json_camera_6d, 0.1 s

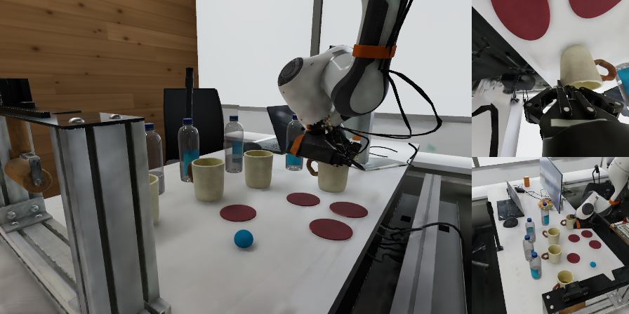R 317 12 774, 59 58 56, -57 -20 80, 11. Camera 303, 0 -97 -25
{"arm": {"position": [0.317, 0.012, 0.774], "rotation": [-0.576, 0.788, -0.215, -0.570, -0.199, 0.797], "gripper": 0.011}}

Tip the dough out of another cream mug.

{"arm": {"position": [0.317, 0.009, 0.773], "rotation": [-0.575, 0.789, -0.216, -0.571, -0.199, 0.796], "gripper": 0.000}}
